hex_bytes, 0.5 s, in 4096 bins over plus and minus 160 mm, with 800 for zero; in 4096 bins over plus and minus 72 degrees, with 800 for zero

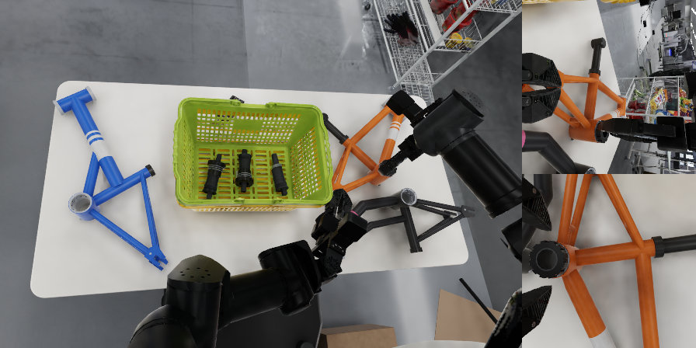R 539 810 355, 0 100 -8, 79 4 61, 73. L 382 802 262, 42 36 84, 89 3 -46, 0. Camera 894, 18 92 35, 98 -20 0

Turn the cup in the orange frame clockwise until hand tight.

8097FD7FA7DD80658F3547FF7FF7FD800800800FFF
